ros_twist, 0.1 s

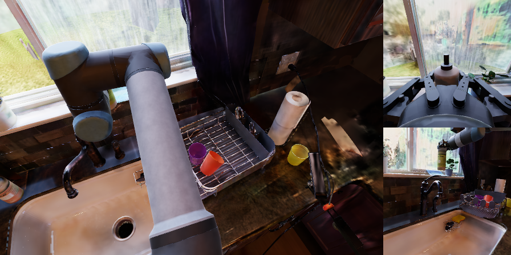R 775 57 477, 99 -6 -15, -6 -100 0, 59. Camera 151 -1 861, 58 -26 -77, -41 -91 0

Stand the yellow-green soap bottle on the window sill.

twist: {linear: {x: 0.160, y: 0.212, z: -0.038}, angular: {x: 0.00, y: 0.01, z: 0.22}}
gripper: {position: 0.019}
